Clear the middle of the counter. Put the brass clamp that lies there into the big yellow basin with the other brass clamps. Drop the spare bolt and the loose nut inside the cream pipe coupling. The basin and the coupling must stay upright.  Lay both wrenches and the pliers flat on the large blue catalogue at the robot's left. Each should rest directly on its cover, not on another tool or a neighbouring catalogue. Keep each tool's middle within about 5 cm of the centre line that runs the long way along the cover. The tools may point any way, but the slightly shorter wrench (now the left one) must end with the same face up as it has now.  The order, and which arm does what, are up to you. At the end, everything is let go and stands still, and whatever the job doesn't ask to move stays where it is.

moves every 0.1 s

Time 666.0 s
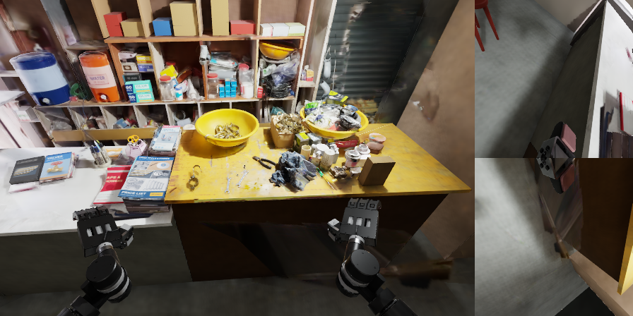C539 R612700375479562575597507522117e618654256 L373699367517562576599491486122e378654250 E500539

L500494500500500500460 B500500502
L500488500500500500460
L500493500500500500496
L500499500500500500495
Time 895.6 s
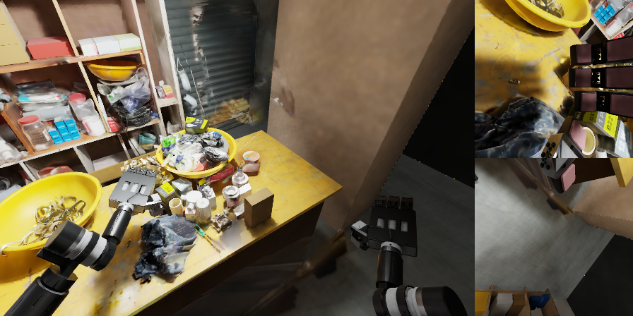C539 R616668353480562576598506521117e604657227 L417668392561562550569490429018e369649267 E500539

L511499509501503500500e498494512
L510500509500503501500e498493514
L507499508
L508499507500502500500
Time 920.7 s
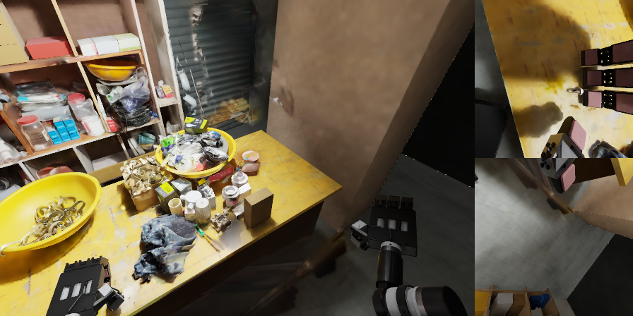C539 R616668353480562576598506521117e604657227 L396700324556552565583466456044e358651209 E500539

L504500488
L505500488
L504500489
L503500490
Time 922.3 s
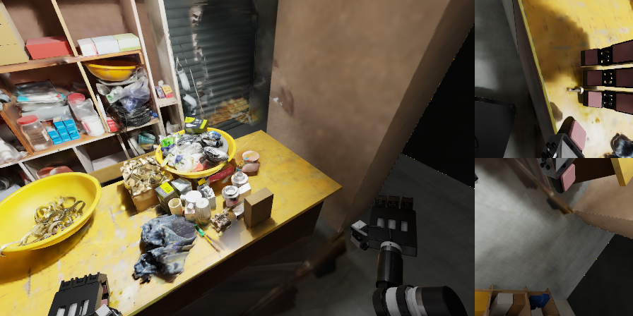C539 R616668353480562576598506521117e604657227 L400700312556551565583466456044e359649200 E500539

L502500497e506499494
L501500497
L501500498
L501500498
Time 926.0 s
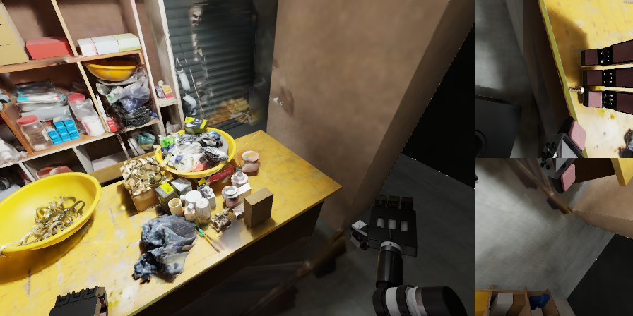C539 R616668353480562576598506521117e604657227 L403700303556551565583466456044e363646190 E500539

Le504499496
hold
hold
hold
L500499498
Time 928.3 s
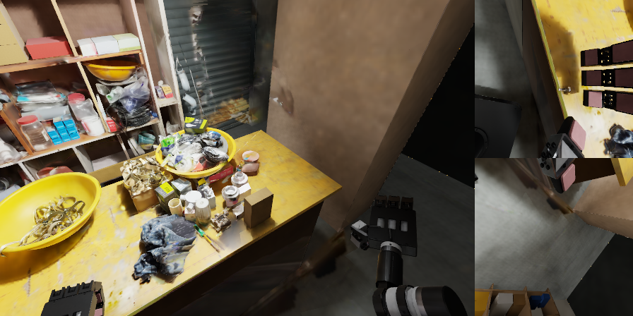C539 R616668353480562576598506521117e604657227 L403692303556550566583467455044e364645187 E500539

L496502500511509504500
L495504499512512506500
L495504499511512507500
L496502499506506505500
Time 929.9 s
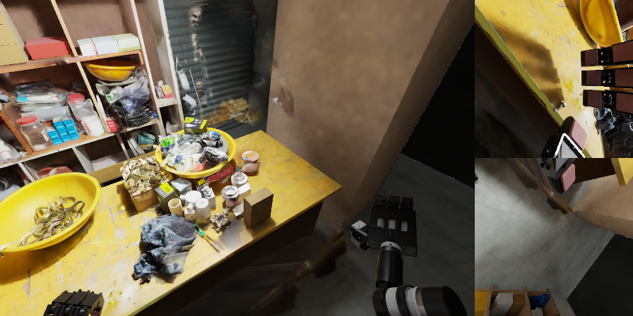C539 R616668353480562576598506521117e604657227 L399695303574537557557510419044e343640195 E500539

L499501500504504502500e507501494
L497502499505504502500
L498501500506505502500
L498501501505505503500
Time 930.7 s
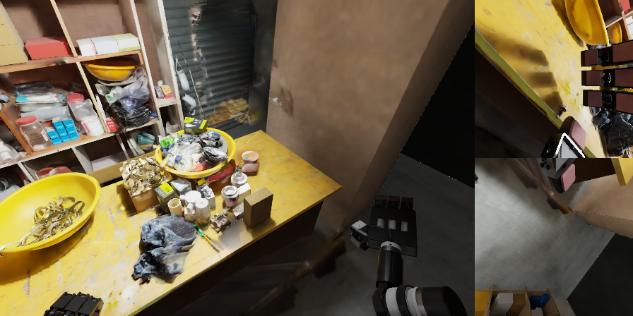C539 R616668353480562576598506521117e604657227 L397696303577535553549522415044e346642195 E500539

hold
L500501499
L500502498
L500502498
L500501498e507500493
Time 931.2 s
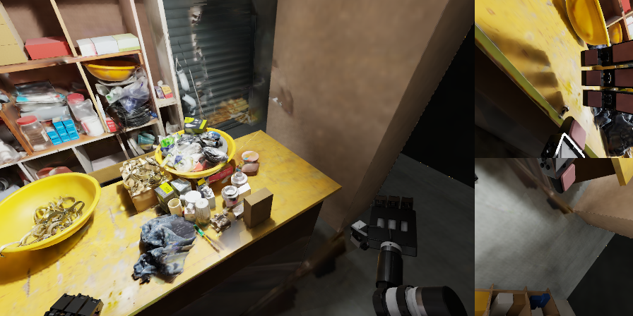C539 R616668353480562576598506521117e604657227 L397696302577535553549522415044e347642195 E500539

L500501498e509500492
L499502499
L500502500
L501502500
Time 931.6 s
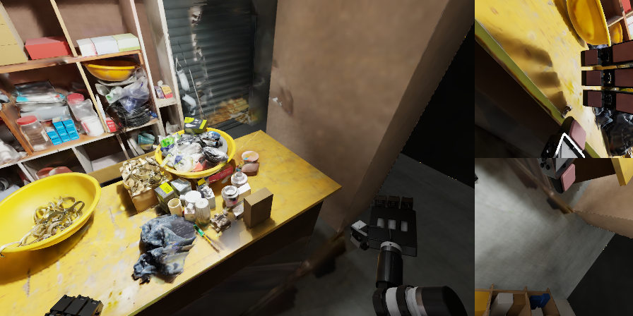C539 R616668353480562576598506521117e604657227 L397697301577535553549522416044e349642193 E500539

L501502500
L500501500
L500501500
L500502500e506501497
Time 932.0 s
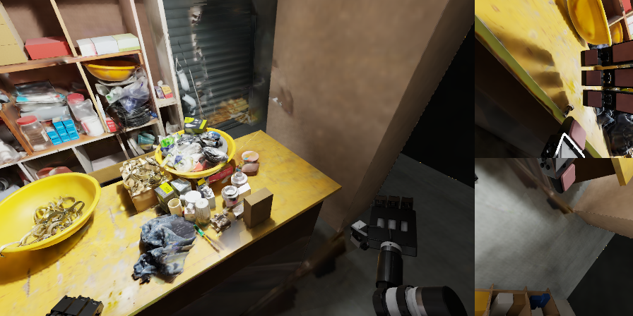C539 R616668353480562576598506521117e604657227 L397698301577535553549522415044e349643193 E500539

L500502500e507501496
L500502500
hold
hold
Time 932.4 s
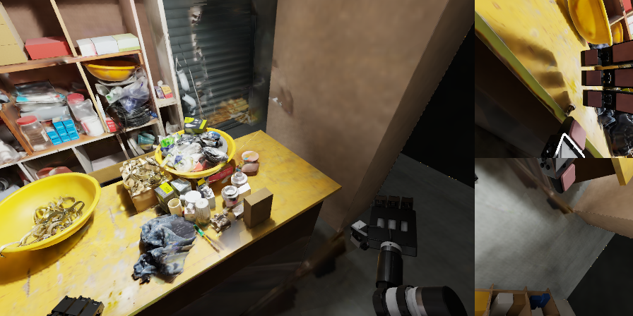C539 R616668353480562576598506521117e604657227 L397699301577535553549522415044e351643193 E500539

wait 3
L500501500
L500502501
L500502501
L500502501
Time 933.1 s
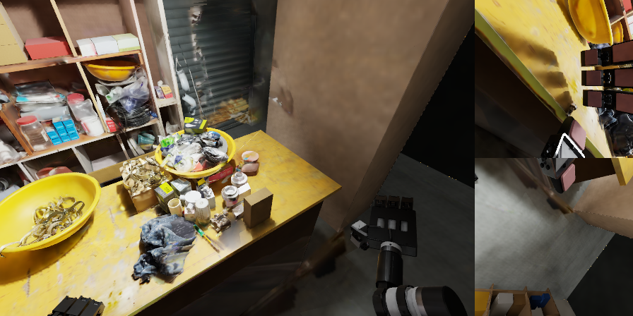C539 R616668353480562576598506521117e604657227 L397700302577535553549522415044e352644193 E500539

L500502501
L500502500
hold
L500502500
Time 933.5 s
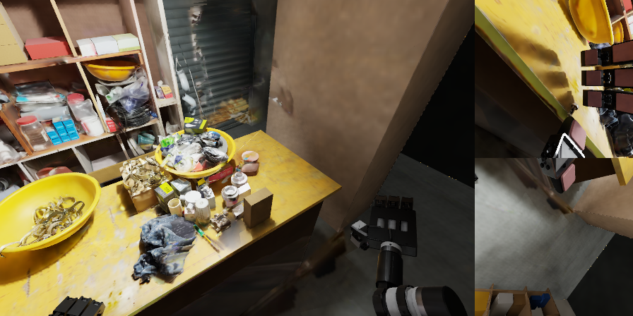C539 R616668353480562576598506521117e604657227 L397700302577535553549522415044e352644193 E500539

L500502500
L500502501
L500502501
L500502500
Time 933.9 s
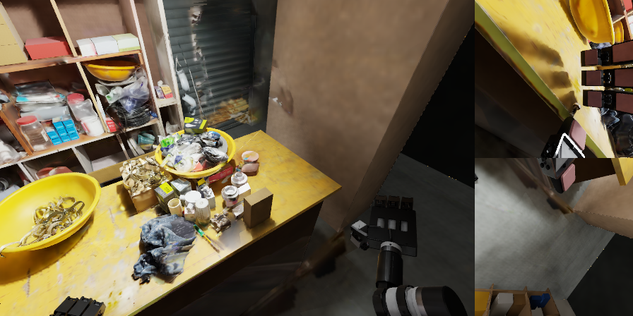C539 R616668353480562576598506521117e604657227 L397701302577535553549522415044e352644194 E500539

hold
hold
Le504500497
Le504500497
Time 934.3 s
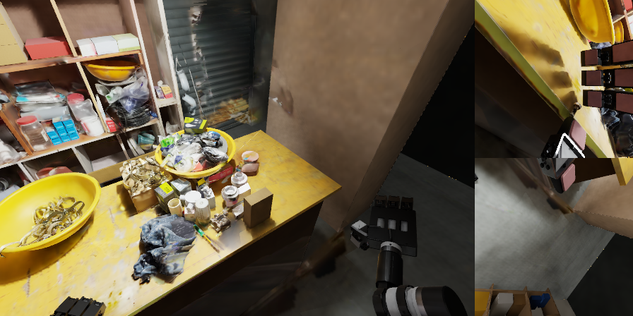C539 R616668353480562576598506521117e604657227 L397701302577535553549522415044e353645194 E500539

hold
hold
hold
hold
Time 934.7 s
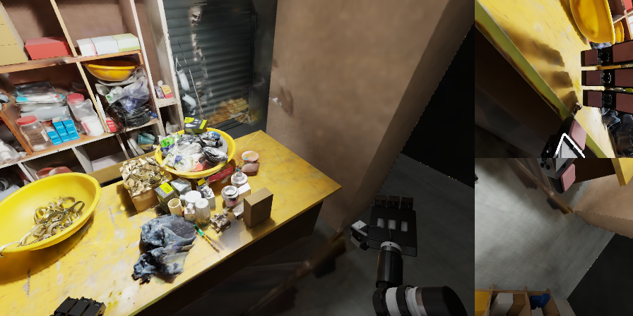C539 R616668353480562576598506521117e604657227 L397702302577535553549522415044e353645193 E500539

hold
hold
hold
L500501500495500499500
L500502501491500498500
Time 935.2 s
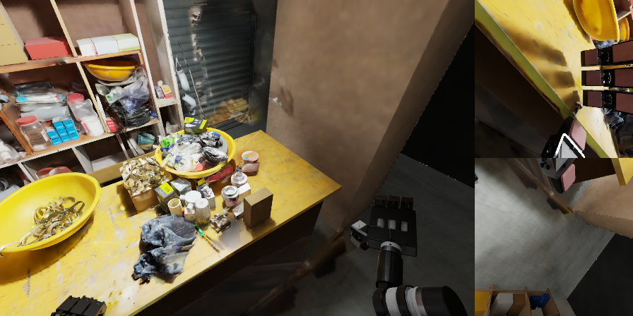C539 R616668353480562576598506521117e604657227 L397702302577537551549517414044e353644192 E500539

L499500501494500498500
hold
hold
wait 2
L500499500500500500491
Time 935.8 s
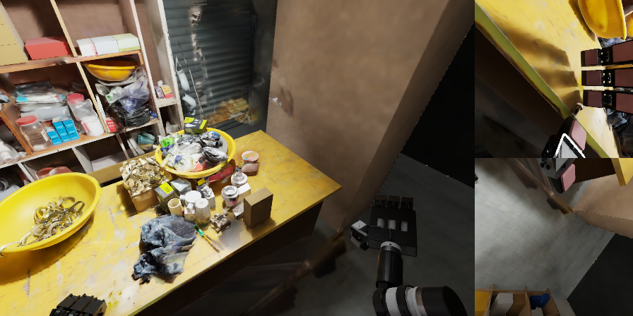C539 R616668353480562576598506521117e604657227 L397702302578537550549513414039e351642191 E500539

L500499500500500500491
hold
hold
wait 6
L500500500500500500494
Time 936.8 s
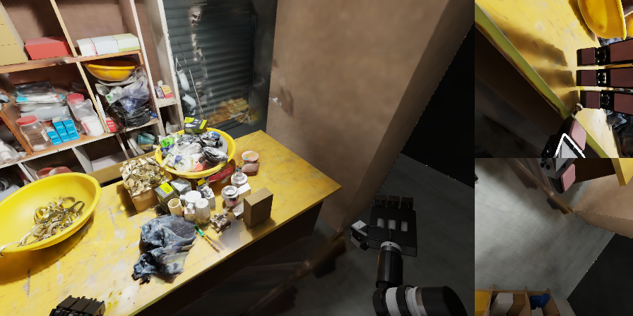C539 R616668353480562576598506521117e604657227 L397702302578537550549513414032e351642191 E500539

L500500500500500500494
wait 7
L500499500
L500498500
L500498500
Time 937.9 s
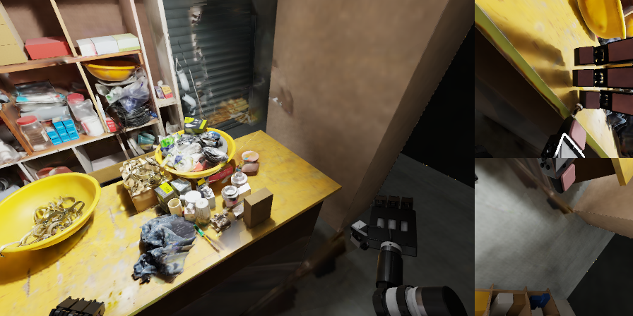C539 R616668353480562576598506521117e604657227 L397702302578538550549513414029e351642191 E500539

L500498500
L500497500
L500497500
hold
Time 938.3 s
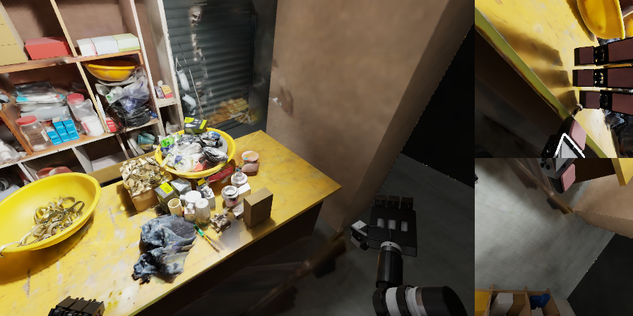C539 R616668353480562576598506521117e604657227 L397701302578538550549513414029e351642190 E500539

hold
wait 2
L500494501
L500488501498500501500
L500486500
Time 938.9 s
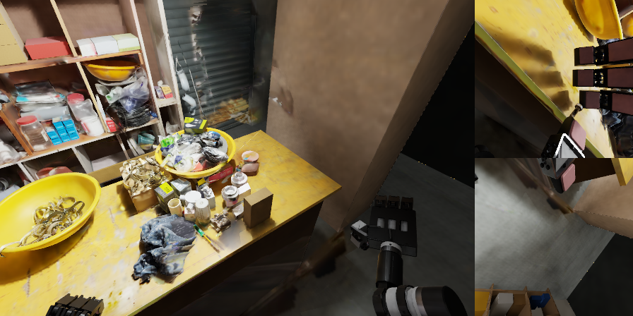C539 R616668353480562576598506521117e604657227 L397698302578539550549512414029e349640188 E500539

L500488500498500500500
L500489501
L500486501498499501500
L500486500
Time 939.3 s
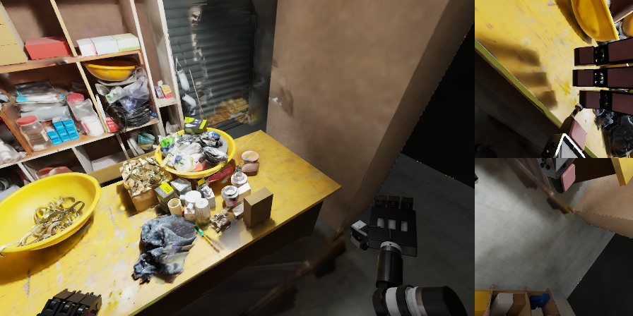C539 R616668353480562576598506521117e604657227 L397692303577541549550510414029e347636185 E500539

L500488500499500500500
L501489502498500501500
L501487504497500501500
L501487504
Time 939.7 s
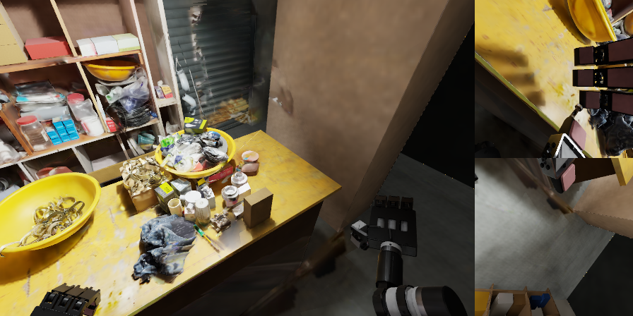C539 R614669354479562576597506521117e602658228 L396688304576544548550508414029e344634183 E500539

L501489503499500500500
L502491505498499501500
L503490508
L504490509499500500500e499500502
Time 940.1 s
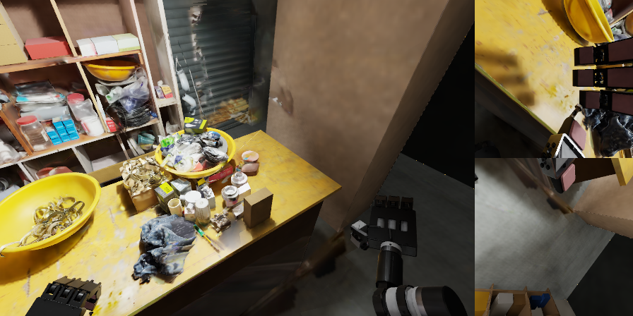C539 R614669354479562576597506521117e602658228 L397684307575546547550506414029e345634182 E500539

L503490510498500501500e499501502
L503491508
L503493509
L504494511499500500500
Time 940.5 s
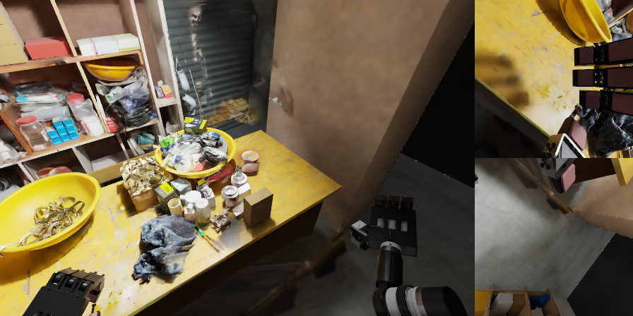C539 R616668353480562576598506521117e604657227 L400680310575547546550505414029e348634182 E500539

L504493512498499501500
L504493512
L505494510499500500500
L504494510
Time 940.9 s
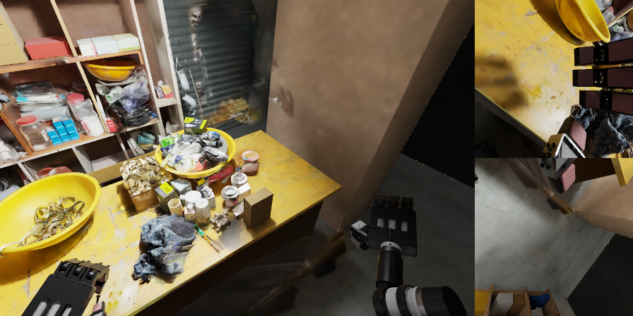C539 R614669354479562576597506521117e602658228 L400678316574549546551504414029e351638183 E500539

L504493512499499500500
L504493512498499501500
L504493512
L504493511
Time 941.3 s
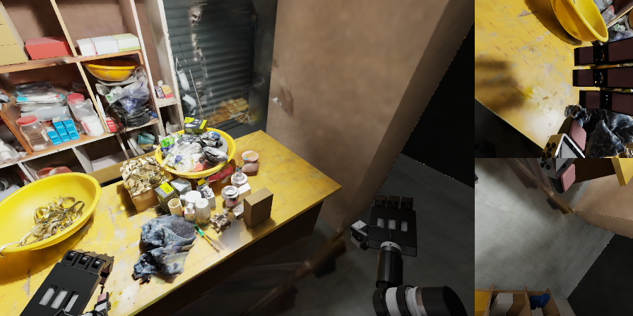C539 R616668353480562576598506521117e604657227 L403675320573551545551503414029e358640183 E500539

L504494510499500500500
L504494510
L503494510499499501500
L503495509
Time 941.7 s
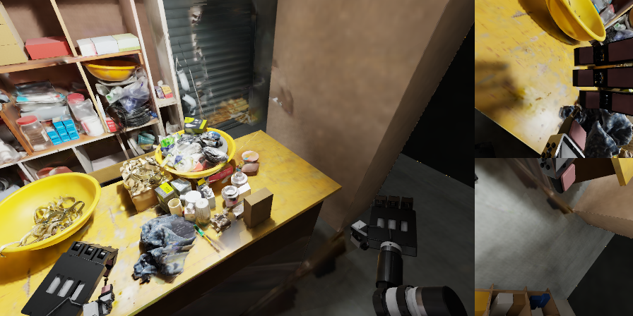C539 R614669354479562576597506521117e602658228 L403674325572553545552502414029e364644185 E500539

L503495508
L503495508499500500500
L502496506
L501496505
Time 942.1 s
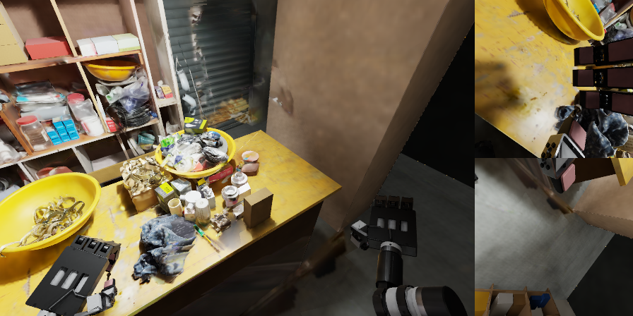C539 R614669354479562576597506521117e602658228 L404672328572553544552501414029e370646187 E500539

L502497505
L502497505499500500500
L501497505e515503502
L501497505
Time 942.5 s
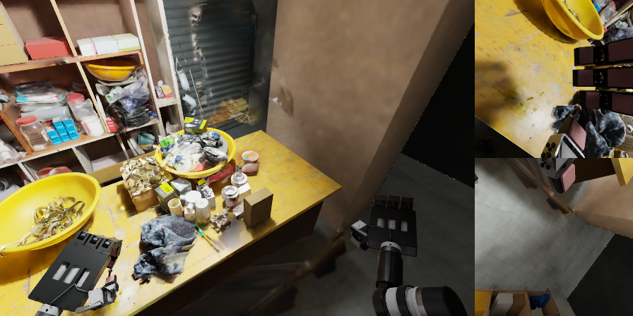C539 R614669354479562576597506521117e602658228 L404671330573553543552500414029e374647188 E500539

L501498504500499502500
L501498503
L501498503
L501498503
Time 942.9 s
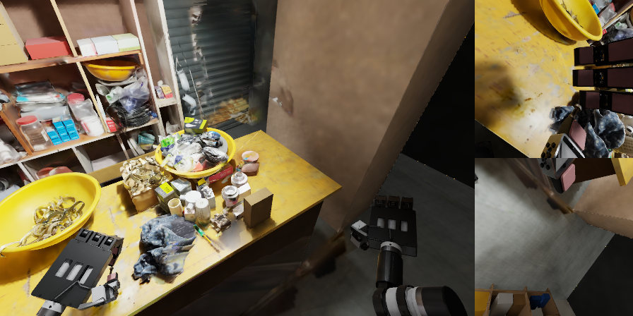C539 R614669354479562576597506521117e602658228 L405670331571554544552500415029e377648189 E500539

L501498502
L501498502
L501498502
L501498502499500500500
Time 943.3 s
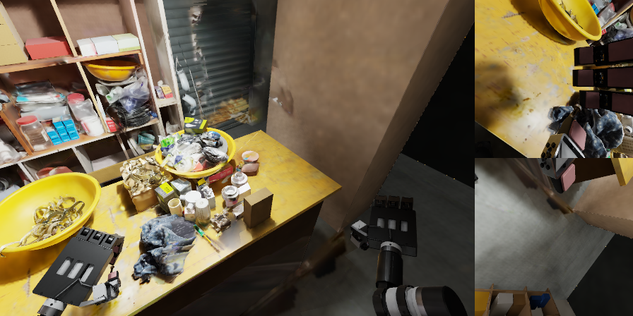C539 R614669354479562576597506521117e602658228 L405670332571555544552500415029e379648190 E500539

L500499502
L500498503
L501498502
L501499502
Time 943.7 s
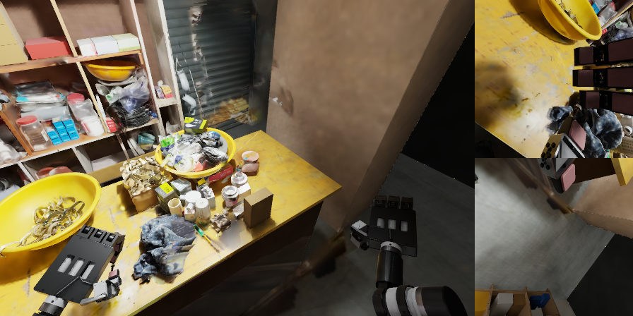C539 R614669354479562576597506521117e602658228 L406669333572555543552499415029e381649190 E500539

L501499502
L501498502
L500498502
hold
